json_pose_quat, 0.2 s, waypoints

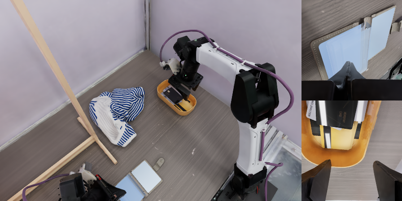R 365 -451 80, 9 -1 -100, 9 -100 2, 60. L 286 7 31, 7 -67 -74, -7 -74 66, 0. Camera 148 6 759, 38 -39 -84, -71 -70 0
{"right": {"position": [0.365, -0.451, 0.080], "rotation": [0.006, 0.998, 0.044, 0.047], "gripper": 0.060}, "left": {"position": [0.286, 0.007, 0.031], "rotation": [0.357, 0.933, -0.019, 0.046], "gripper": 0.000}}

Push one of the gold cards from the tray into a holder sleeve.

{"right": {"position": [0.365, -0.451, 0.074], "rotation": [0.003, 0.998, 0.044, 0.041], "gripper": 0.058}, "left": {"position": [0.284, 0.012, 0.025], "rotation": [0.340, 0.939, -0.014, 0.043]}}
